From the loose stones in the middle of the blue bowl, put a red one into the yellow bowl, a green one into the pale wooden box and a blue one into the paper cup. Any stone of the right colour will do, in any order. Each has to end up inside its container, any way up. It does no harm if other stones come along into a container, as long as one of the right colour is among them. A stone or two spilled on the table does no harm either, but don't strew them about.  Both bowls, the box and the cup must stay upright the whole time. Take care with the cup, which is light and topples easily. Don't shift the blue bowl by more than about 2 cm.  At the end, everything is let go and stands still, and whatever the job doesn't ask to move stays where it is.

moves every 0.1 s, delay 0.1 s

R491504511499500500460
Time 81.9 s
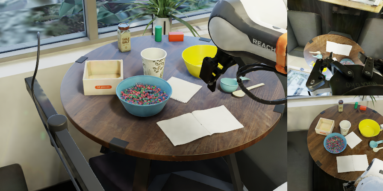C533 R553630459503597526414516451088e608585339

R482509522499500500460
R478511528498500500460
R472514535497500500460
R468514539496500500460
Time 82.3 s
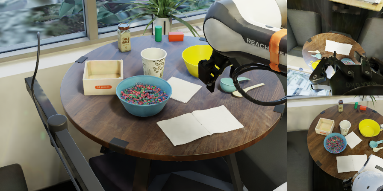C533 R549633464503597525415516450057e606581344

R465514542495501501460
R464515543495501501469
R464516544494501501478
R464517544494501501487
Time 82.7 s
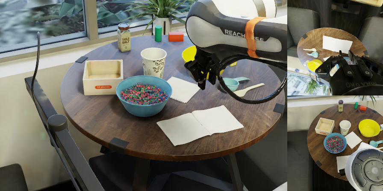C533 R541639474503598521416514448020e600574357

R464517544494501501500
R464518544494501502500
R464518544495501502500
R464519544495501502500
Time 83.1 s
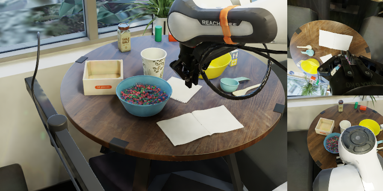C533 R533645485503599516416511447016e593569372

R464519543495502502500
R464519543495502502500
R464519544495501502500
R464520544495501502500
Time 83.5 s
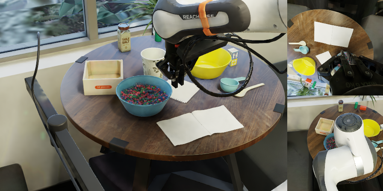C533 R525652495503599511416508446016e587568387

R464520544495501502500
R464520545495501502500
R464520545495501502500
R464521545495501501500
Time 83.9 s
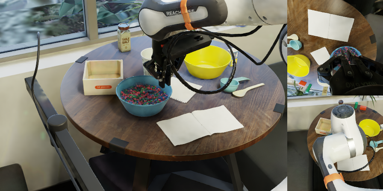C533 R515659507501600506416504445016e579571404

R465521544495502501500
R468519541495502500500
R472516536495501500500
R477512531496501499500
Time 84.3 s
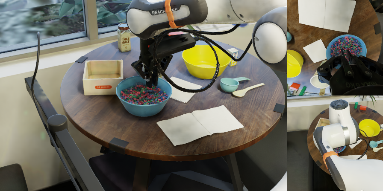C533 R508666516500600502416501445016e574575416

R484506521497501499500
R487503518
R489501515
R489501514
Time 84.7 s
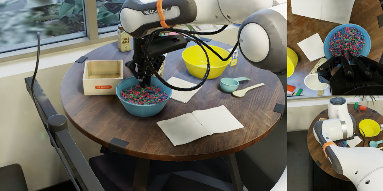C533 R504669521499600500416499445016e571579423

R490501513
R491502512
R493502511
R493502511
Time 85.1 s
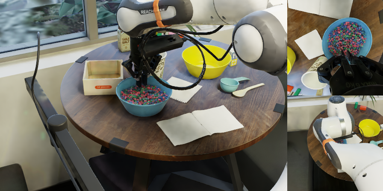C533 R501670524499600500416499445016e569581426

R494502511
R495500509
R497499507
R498498505
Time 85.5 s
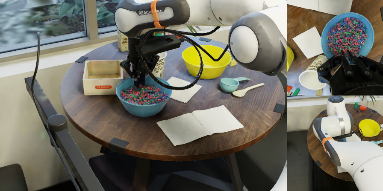C533 R500671526498600499416498445016e568583428

R499497504
R499497503
R499498503
R499499502
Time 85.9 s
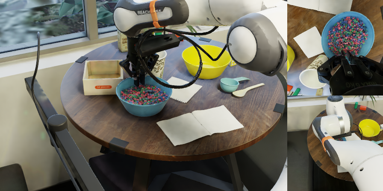C533 R500670526500600499416500446016e568583429

hold
hold
hold
hold
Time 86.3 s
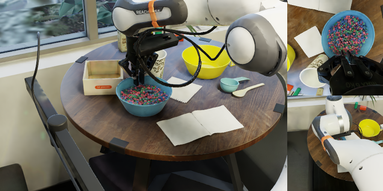C533 R499670527501600499416500446016e567584429

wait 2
R500500494505497504500
R500500489510494508500
R502501483515492511500
R507501476517490513500
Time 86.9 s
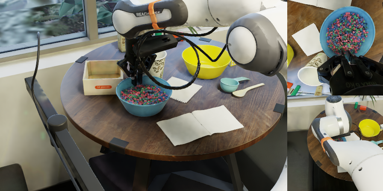C533 R497671528496600506417500444016e569582426

R511501471516490512500
R514501468515491512500
R514503473510494509500
R514506479506496506500
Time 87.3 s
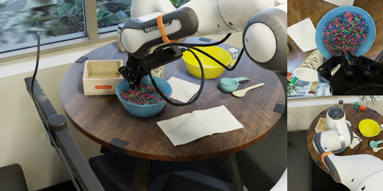C533 R496672523485597520422501437016e573576418

R513507486503498504500
R510508491502498504500
R508508494502499504500
R506508495502499504500
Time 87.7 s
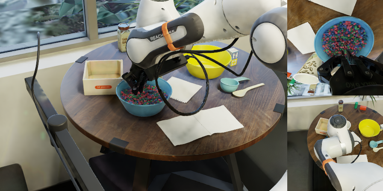C533 R498675520484597521423501436016e574574415

R506508496502499503500
R505508496502499503500
R505509497501499503500
R504511498501499503500
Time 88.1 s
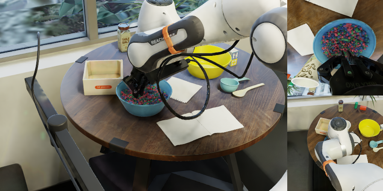C533 R498677519484597521423501436016e574574415

R504509499502499503500
R504507500502499503500
R504505500502499503500
R504503500502499503500
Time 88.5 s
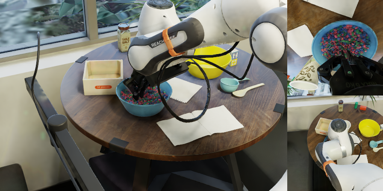C533 R498678519484596521423501436016e574574415

R504504500501499503500
R504504500501499503500
R504503499
R504503498
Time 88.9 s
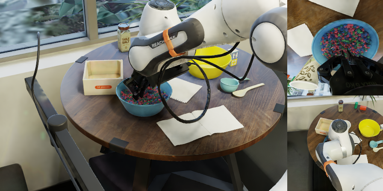C533 R498678520482596522424500436016e574574415

R504503496
R504502495
R503502495499500499485
R503502495499500499485
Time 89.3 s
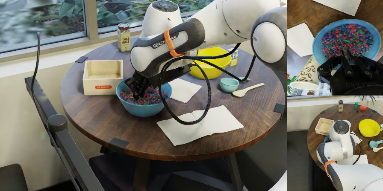C533 R499679520481595523424500435014e575574415

R502502496499500499486
R501503496499500499495
R501502497499500499495
R501502498499500499495
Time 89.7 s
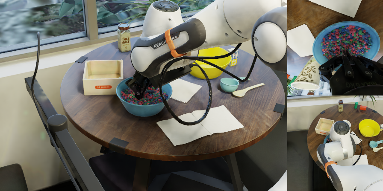C533 R499678519481596523424500435006e575574414

R501502498
R501502498
R501502498
R501502498
R501496498
R501490498
R502479501
R503469505
R506459516501502500495
R508452528502503501495
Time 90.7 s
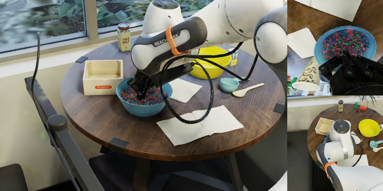C533 R502675518483596520423500436006e576573413

R511451537502504502495
R512454542502504502495
R506465535502503502495
R500475526502502502495
